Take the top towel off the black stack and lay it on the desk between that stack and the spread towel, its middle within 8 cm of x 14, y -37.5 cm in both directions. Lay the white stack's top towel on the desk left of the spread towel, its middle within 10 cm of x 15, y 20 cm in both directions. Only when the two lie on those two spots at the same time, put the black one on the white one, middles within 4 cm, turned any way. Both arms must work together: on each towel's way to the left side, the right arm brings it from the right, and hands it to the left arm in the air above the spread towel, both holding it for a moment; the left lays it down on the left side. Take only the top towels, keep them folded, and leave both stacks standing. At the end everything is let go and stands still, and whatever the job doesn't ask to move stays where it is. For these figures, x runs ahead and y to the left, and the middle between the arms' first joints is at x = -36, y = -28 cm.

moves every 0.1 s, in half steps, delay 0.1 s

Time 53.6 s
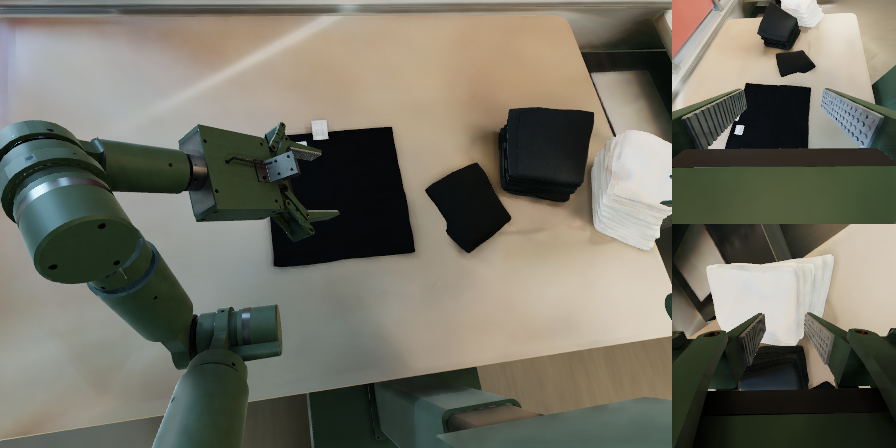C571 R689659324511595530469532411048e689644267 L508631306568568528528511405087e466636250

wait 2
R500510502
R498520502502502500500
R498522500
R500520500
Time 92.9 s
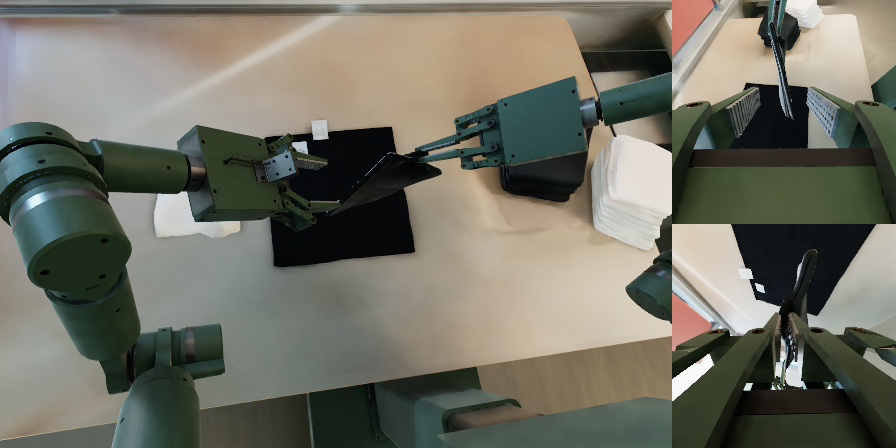C571 R545635322430571507517526405009e648623279 L508632306568568527528510405059e446635244

R495498495
R500500500
hold
hold
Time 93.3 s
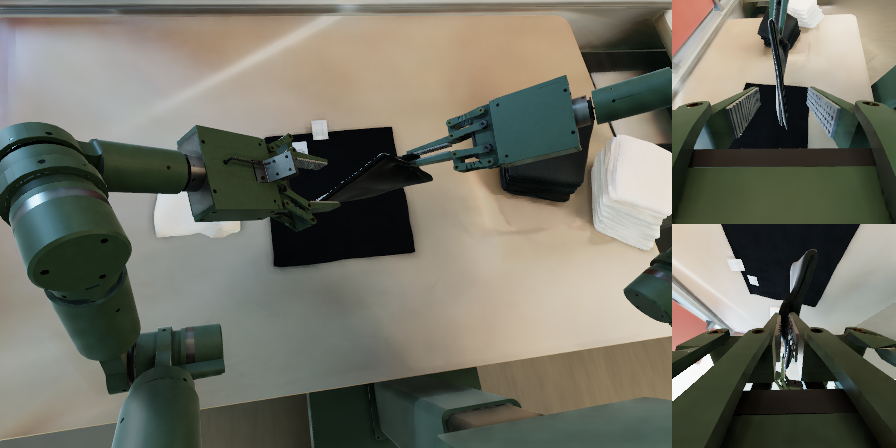C571 R543634321428570504516522404009e646622278 L508632306568568527528510405059e446635244

hold
hold
hold
hold
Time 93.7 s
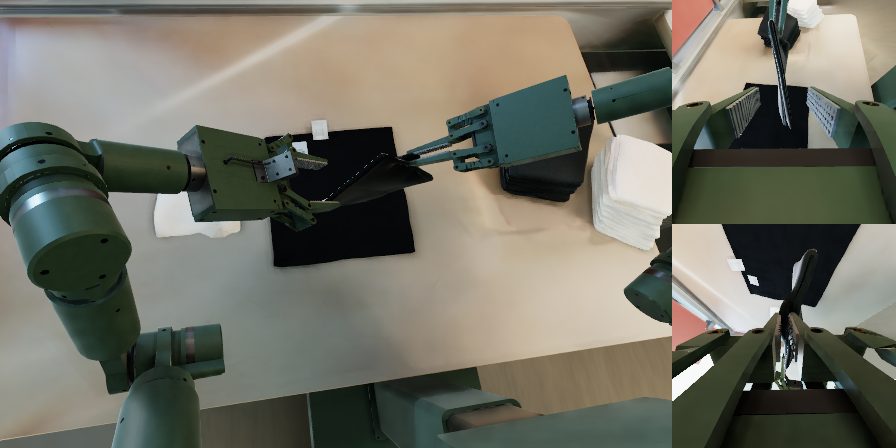C571 R543634321428570504516523404009e646622278 L508632306568568527528510405059e446635244

hold
hold
hold
hold
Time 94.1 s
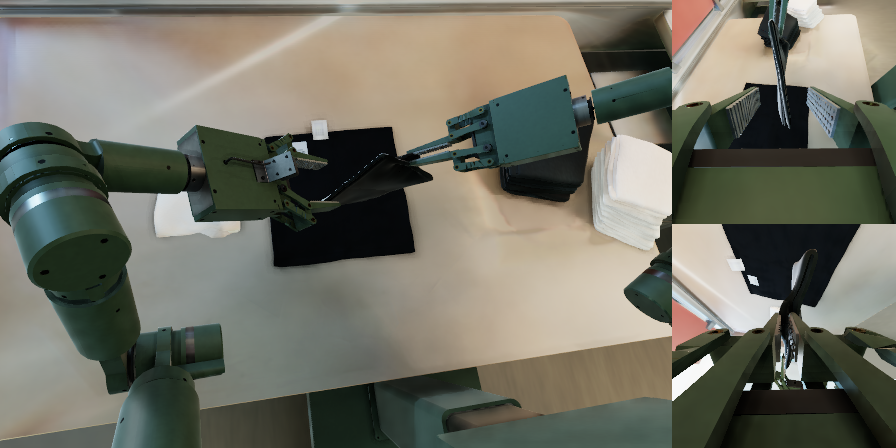C571 R543634321428570504516523404009e646622278 L508632306568568527528510405059e447636243

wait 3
L523524511e513514494
L565566528e538536483
L573574525e543540479
L537538507e524520489
L506508499
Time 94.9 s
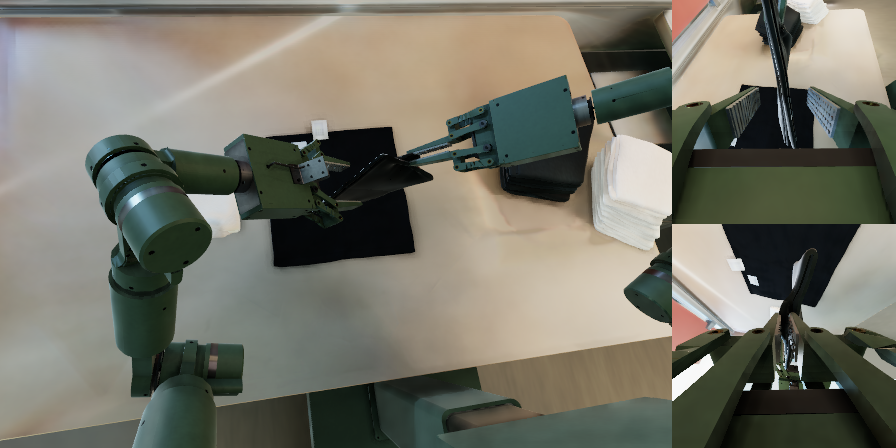C571 R543634321428570504516523404009e646622278 L519642311568568528529510405059e453641241

hold
hold
hold
L500500500500500500460
L500502500500500502460
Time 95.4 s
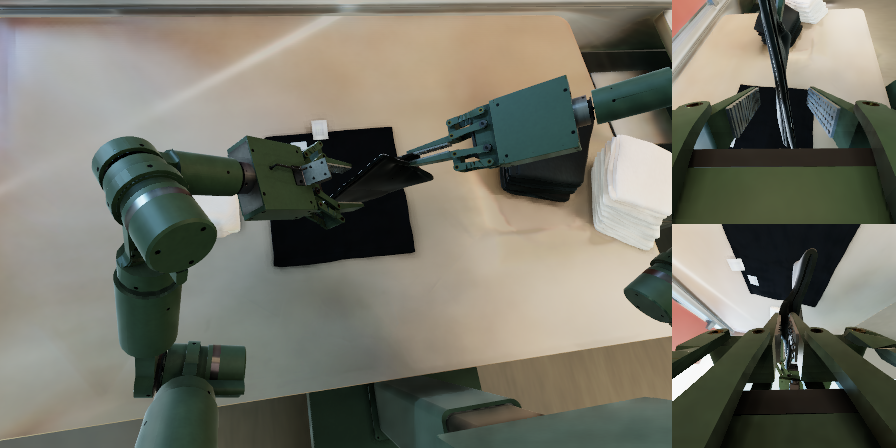C571 R543634321428570504516523404009e646622278 L519643310568568527529510405049e453641241

L500502500500500502460
L502500500500500500471
L502500500500500500491
L500500500500500500492
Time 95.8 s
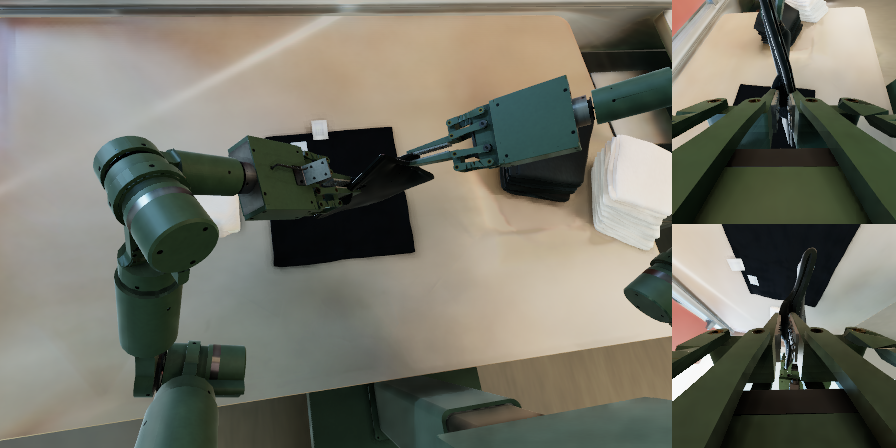C571 R543634321428570504517523404009e646622278 L519643311568568527528510405009e453641241

L500500500500500500492
R500500500500500500540 L500500500500500500492
R500500500500500500540
R504496499500500500537
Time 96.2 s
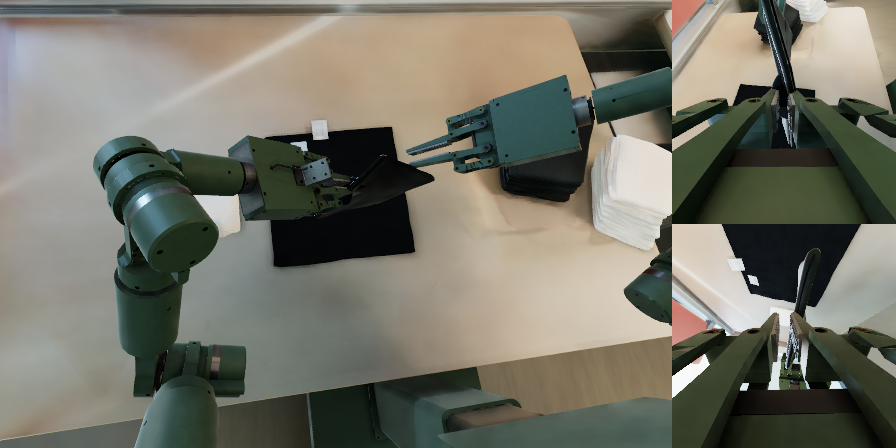C571 R543634321428570504516523404033e646622278 L519643310568569527528510405009e453641241

R506494499500500500517
R514488500
R520482500
R520480500
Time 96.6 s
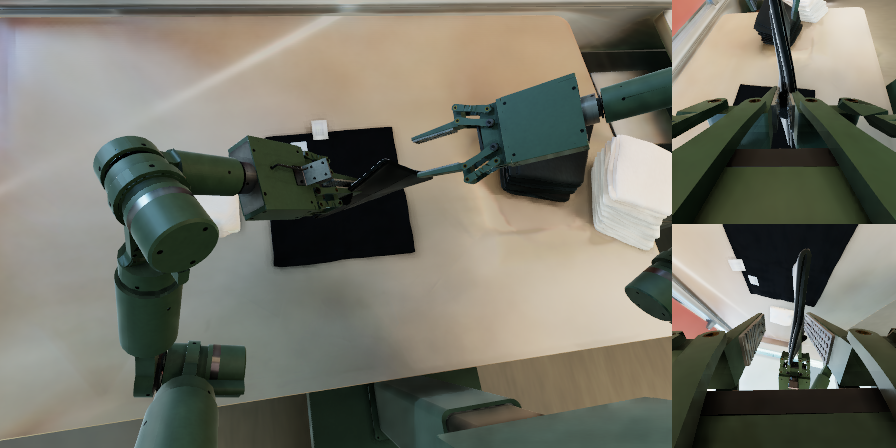C571 R545632320428570504517523404049e647622279 L519643310568568527528510405009e453641241

R520480500
R512488501
R504496500
hold
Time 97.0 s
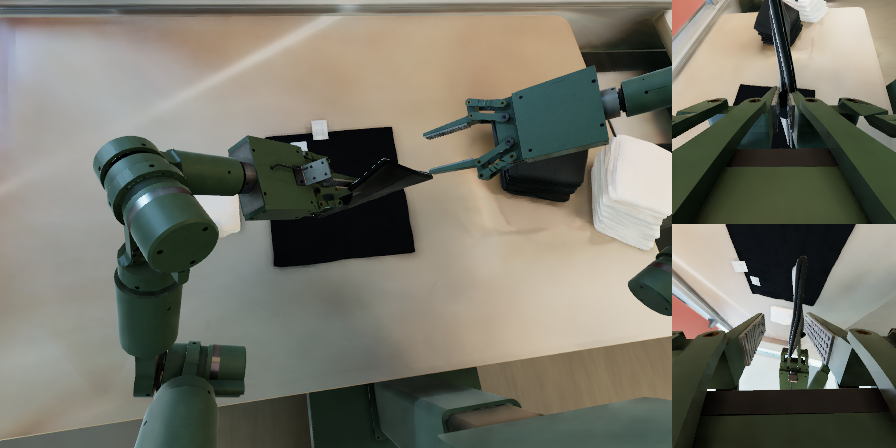C571 R548629320428570504517523404049e648621280 L519643310568568527528510405009e453641241

hold
hold
L495502509502500502492e500498502
L475506535503496506492e500490512
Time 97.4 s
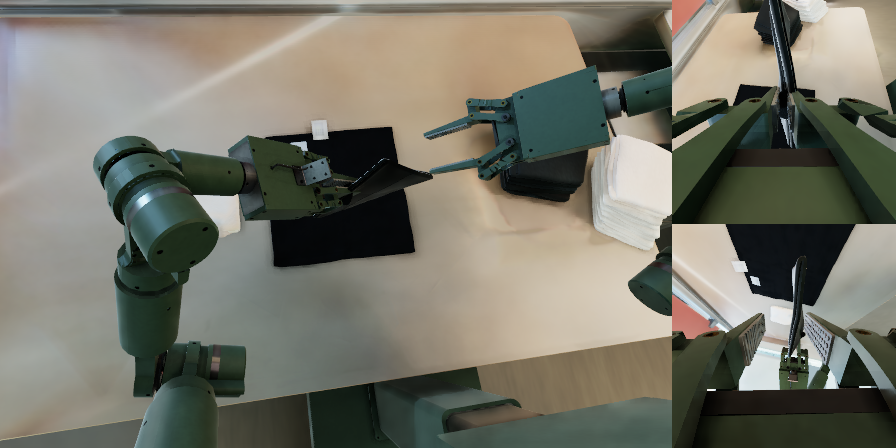C571 R548629320428570504517523404049e648621280 L519643311567569528528510405009e453641242

L451512566506494513492e501480524
L428516590507492521492e501470536
L408518603509490527492e502458545
L390518609508492533492e502452549
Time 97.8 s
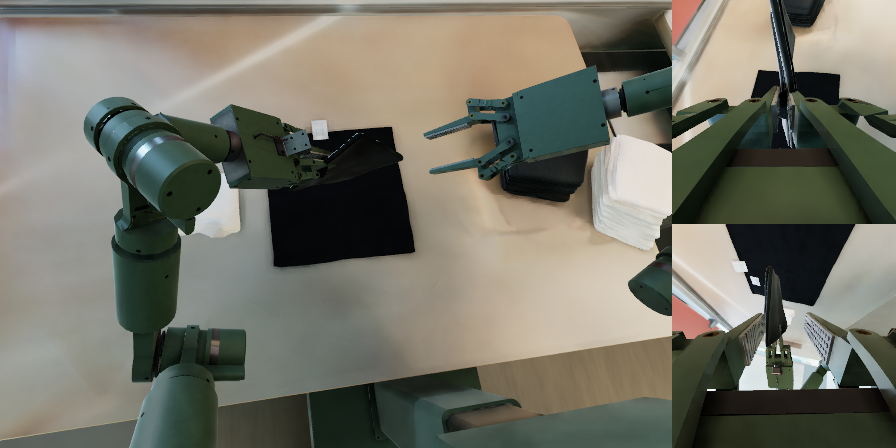C571 R548629320428570504517523404049e648621280 L503647330554576536532520407009e453634249

L374516603505492537492e503442553
L364510590501494538492e504436551
L360506573497498540492e504430551
L362500555495500540492e506430545
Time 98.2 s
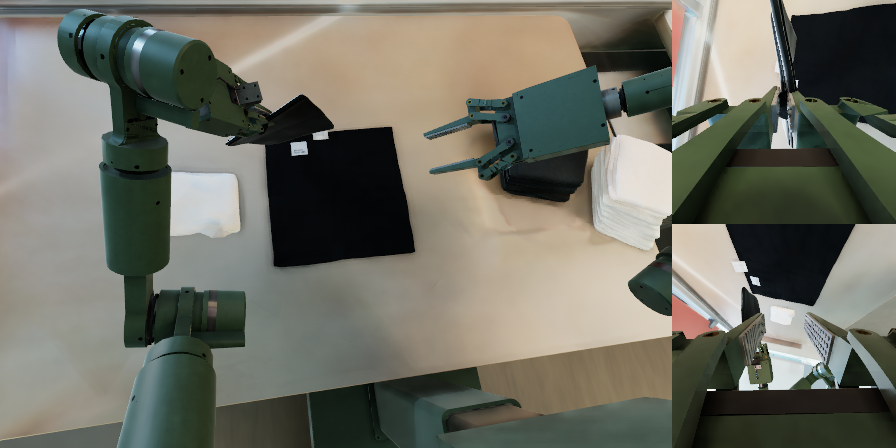C571 R548629320428570504517523404049e648621280 L474650349528588538528530409009e454622259

L371494536491502537492e505432539
L385488518490504535492e504434533
L401486506488506531492e505442527
L420486498489506525492e505448521
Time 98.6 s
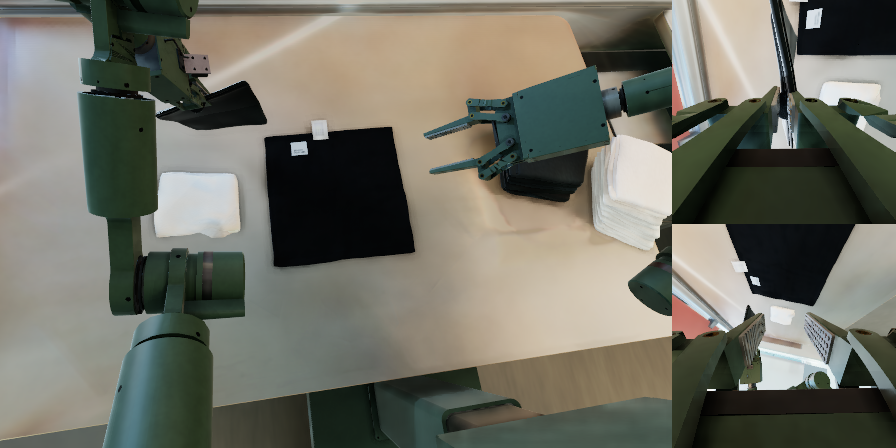C571 R548629320428570504517523404049e648621280 L448649354504595530517529406009e455609266

L442486495492506517492e504462515
L468492496495504509492e501476508
L490496499e500488504
hold
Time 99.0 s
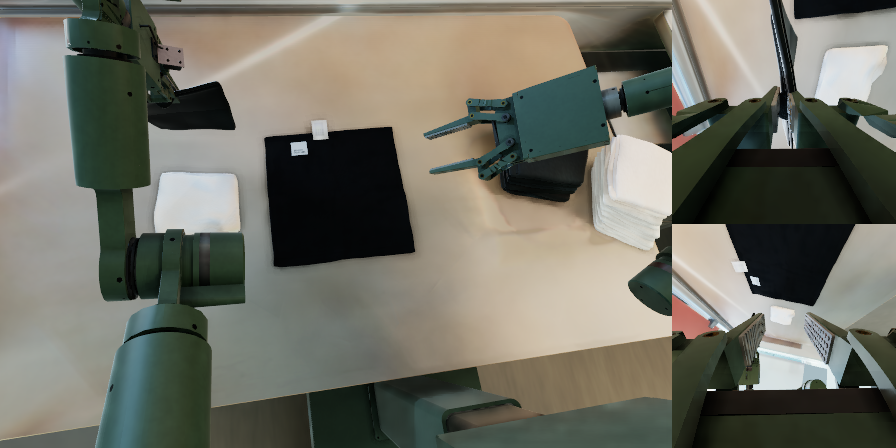C571 R548629320428570504517523404049e648621280 L440647353497597526512526404009e456603268

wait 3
L500510496
L501522492
L501528490
L501528488
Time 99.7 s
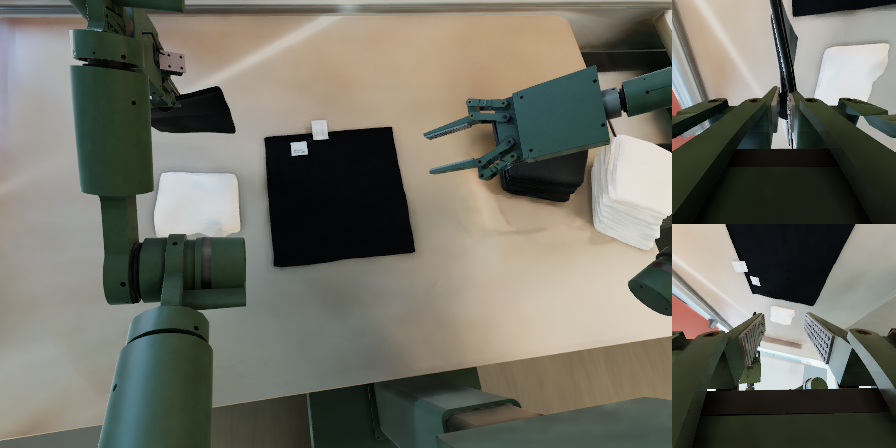C571 R548629320428570504517523404049e648621280 L440650352497596526512526404009e456606267

L501528488
L501528490
L501526490
L501516494
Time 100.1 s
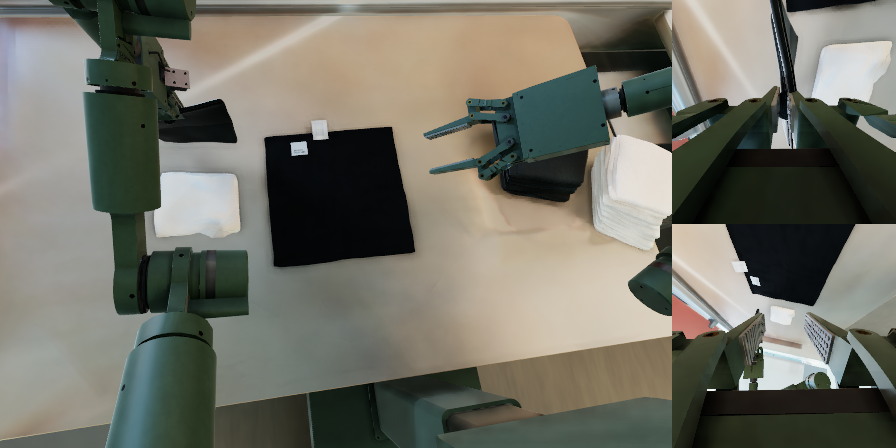C571 R548629320428570504517523404049e648621280 L440656350497596526512526404009e456611265

L501512488
L503512478
L503514476502500500492
L503516476
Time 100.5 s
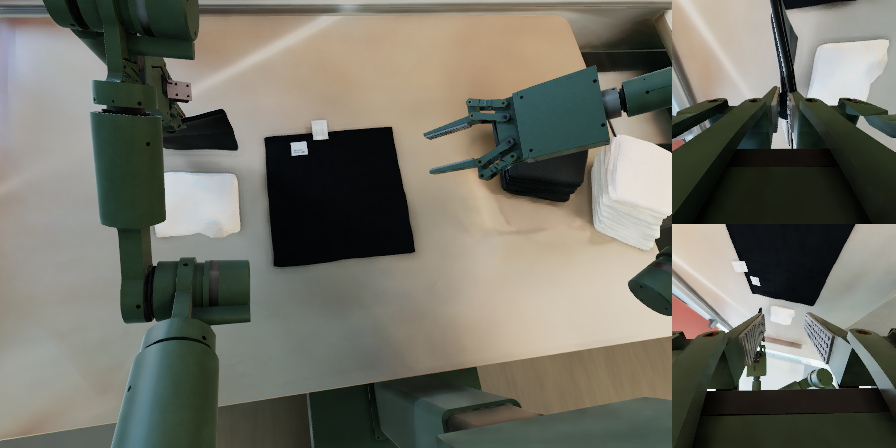C571 R548629320428570504517523404049e648621280 L441659346497596527511527404009e457617263

L503516476502498500492
L503514476
L503512476506500501492
L503510474510500501492
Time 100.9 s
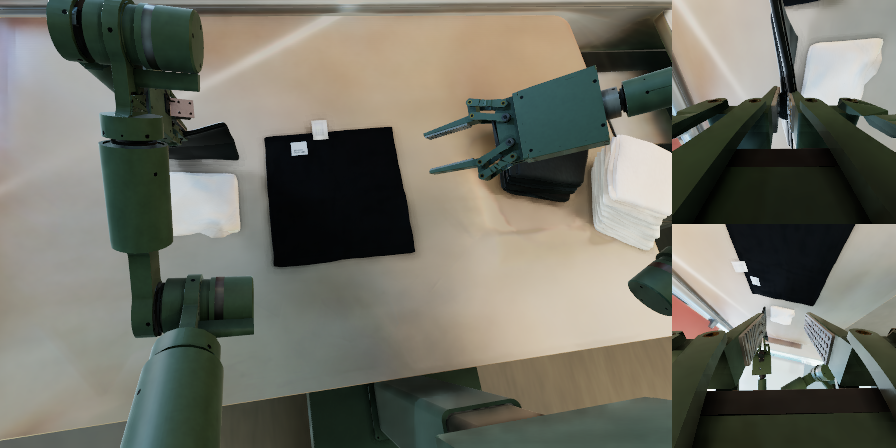C571 R548629320428570504517523404049e648621280 L441661341496595530512530405009e457625258

L503512472510500501492
L503510474510500501492
L503510474508500501492
L502508480506500501492
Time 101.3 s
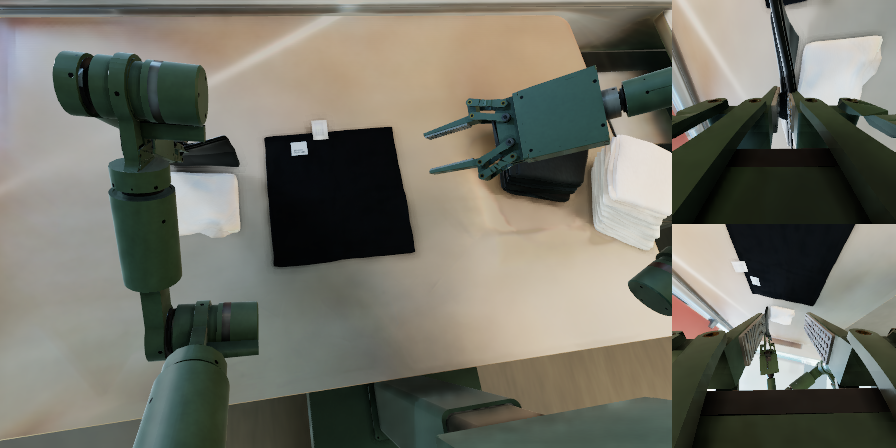C571 R548629320428570504517523404049e648621280 L442663335495593537512537408009e459634251

L502510480510500501492
L503512476512500501492
L503514472512500500492
L503512474514500500492
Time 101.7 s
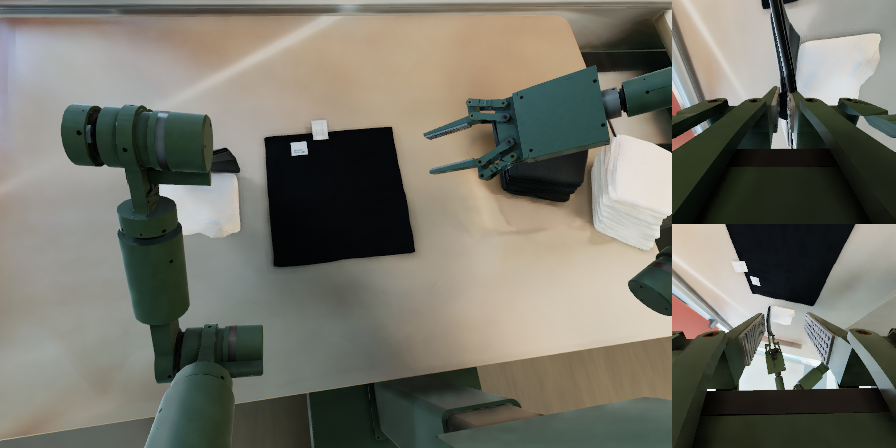C571 R548629320428570504517523404049e648621280 L443665331495589544511545411009e460642243

L503512474514500502492
L505514474512500501492
L505516474512500501492
L503516474514500502492
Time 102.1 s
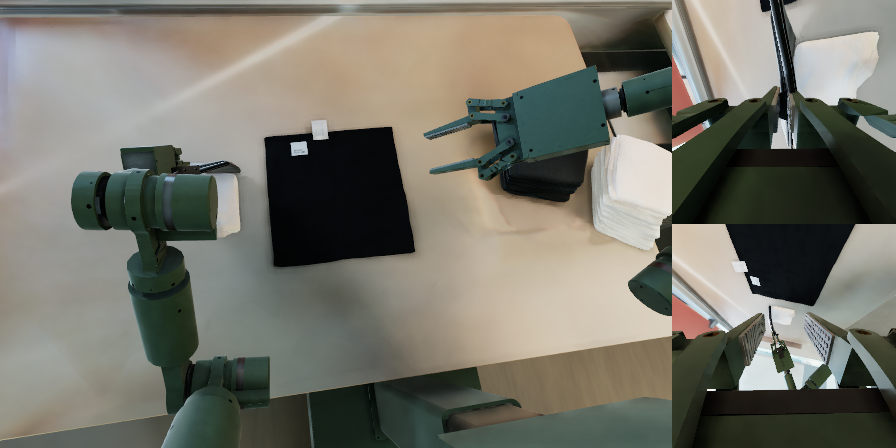C571 R548629320428570504517523404049e648621280 L443667326493584554511554417009e463650232

L503518474514500502492
L503518474512500501492
L503520476512500501492
L503520478512500501492
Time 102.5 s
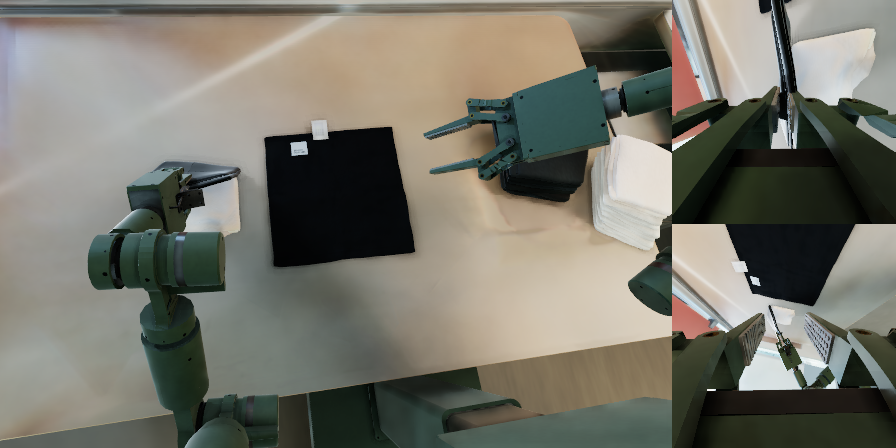C571 R548629320428570504517523404049e648621280 L444670321492578563510563423009e467656218

L503522476512500501492
L503522476512500501492
L503522476512500501492
L503522478512500501492
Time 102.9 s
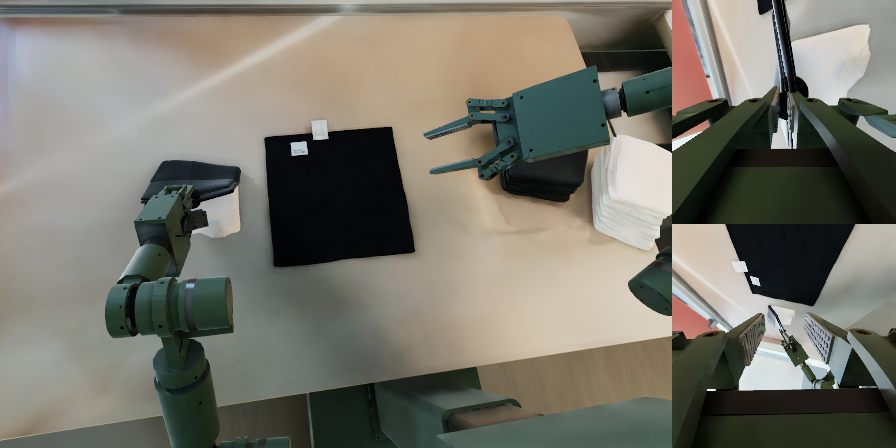C571 R548629320428570504517523404049e648621280 L444674317491571570509571430009e472660202

L502524480510500501492
L502522482508500501492
L502518484508500501492
L502516486508500501492
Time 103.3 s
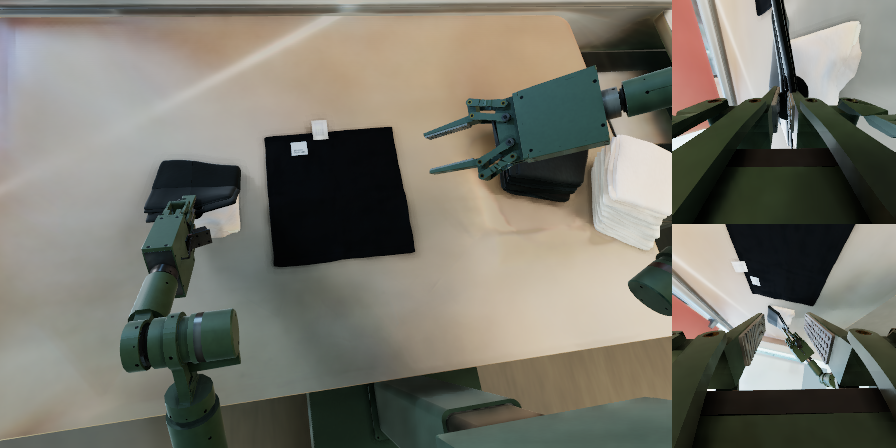C571 R548629320428570504517523404049e648621280 L445677314491565576508576436009e477661189

L502516486508500501492
L501514488506500501492
L501514490504498499492
L501512492504500499492
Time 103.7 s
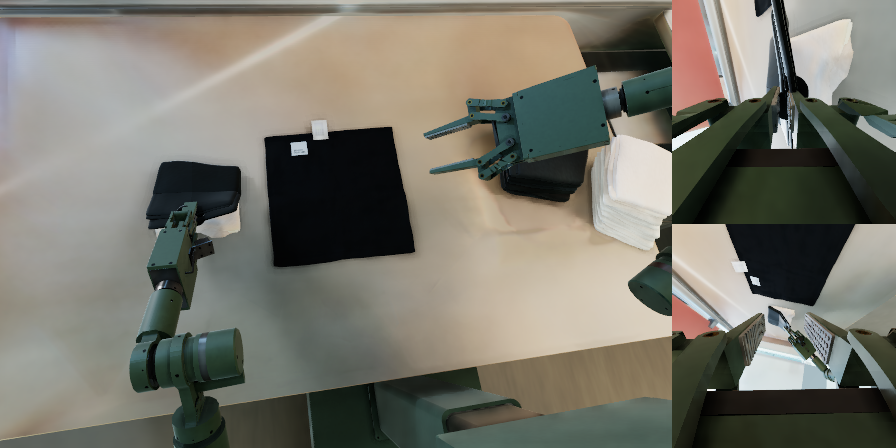C571 R548629320428570504517523404049e648621280 L445680312490561579508579440009e480660181

L501512492504500500492
L501510494
L501510494504500500492
L500508496
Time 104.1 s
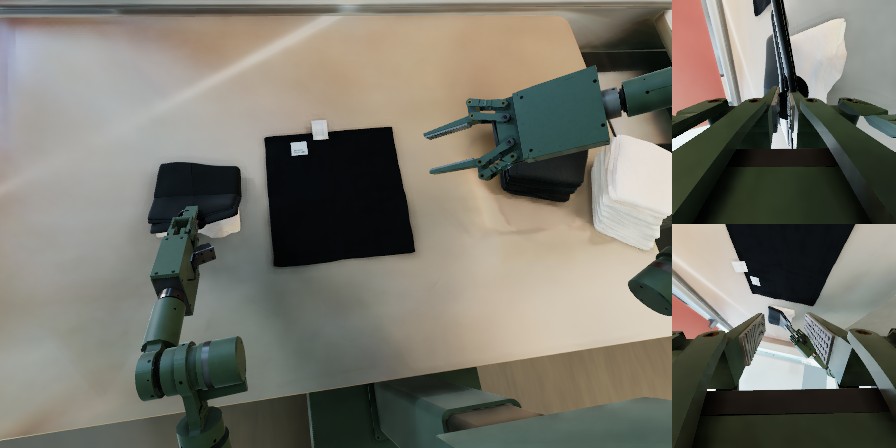C571 R548629320428570504517523404049e648621280 L445682311490558581507582443009e482659177

L501510494
L500506496502500500492
L500506496
L500506496502500500492
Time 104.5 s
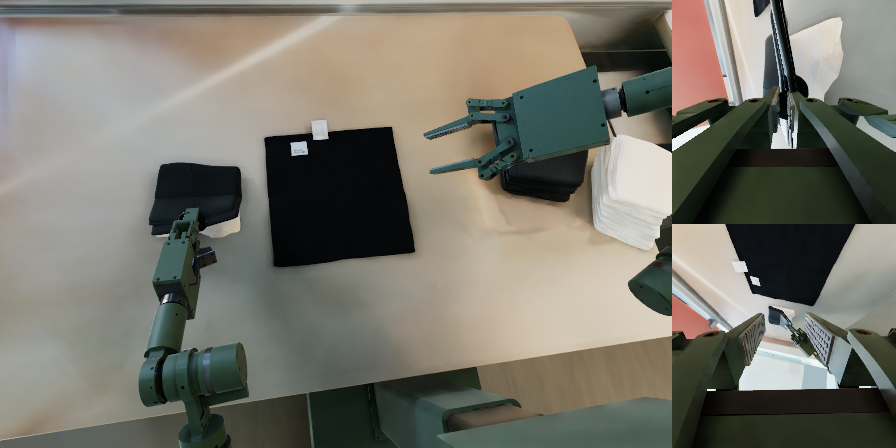C571 R548629320428570504517523404049e648621280 L445683310490557582507582443009e483659174

L500504496
L500506496502500500492
L500506498
L500506496
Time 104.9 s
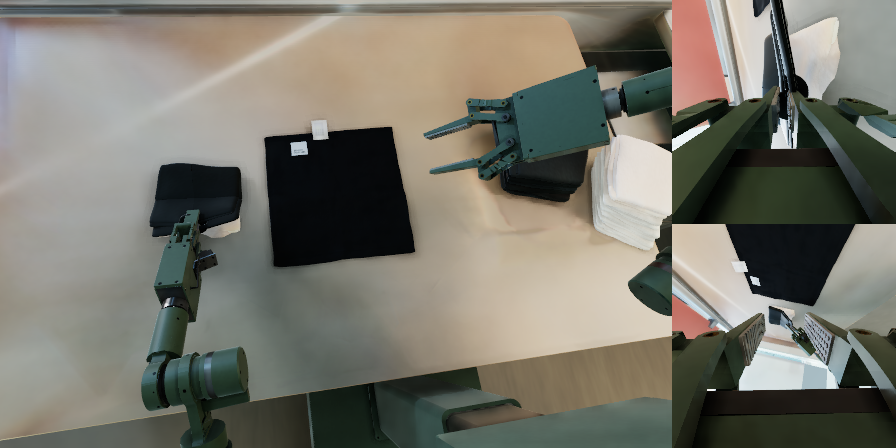C571 R548629320428570504517523404049e648621280 L446684310490555583507583445009e484658171

L500504496502500500492
L499504496
L499506496502500500492
L500506498
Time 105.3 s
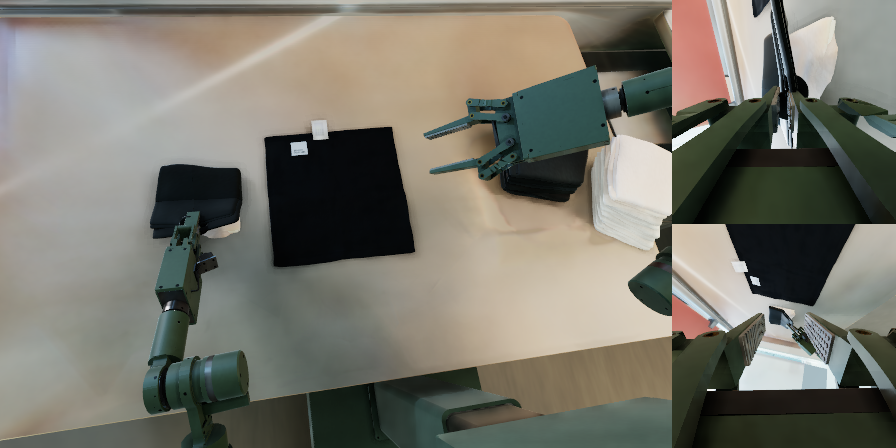C571 R548629320428570504517523404049e648621280 L445685309490554584507584446009e484657169

L500506496
L500504496502500500492
hold
hold
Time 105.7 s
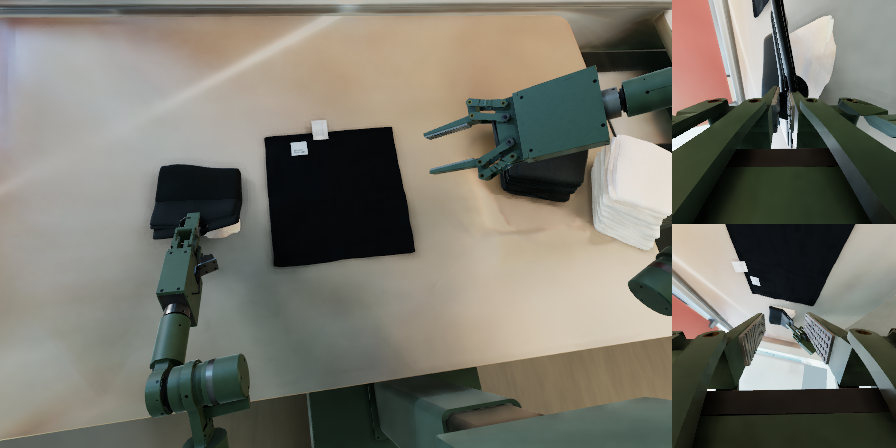C571 R548629320428570504517523404049e648621280 L446685309490553584506585447009e485657168

hold
hold
hold
L500502500500498498532
L500502502500498498532
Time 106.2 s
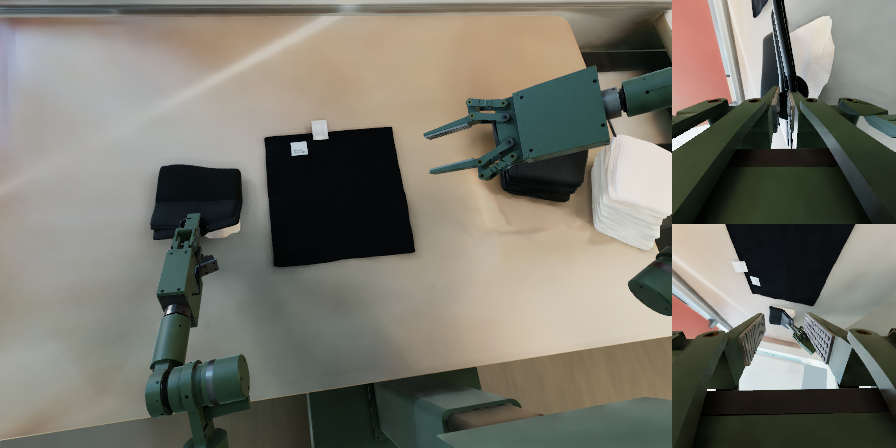C571 R548629320428570504517523404049e648621280 L446686308490553584507585447012e485657167

L501500494500500500528
L502500484500500500509
L503502478
L503502474
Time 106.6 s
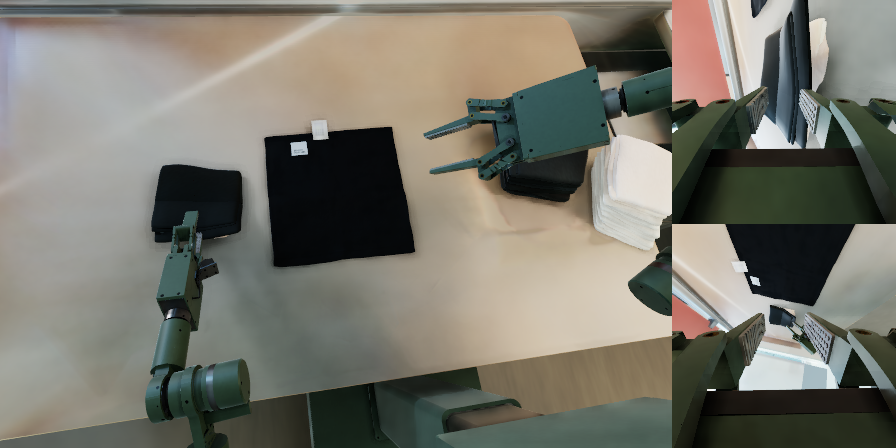C571 R548629320428570504517523404049e648621280 L446686306489553584507585447039e486656165

L503502472
L503502476
L503494478
L503486476502500500500
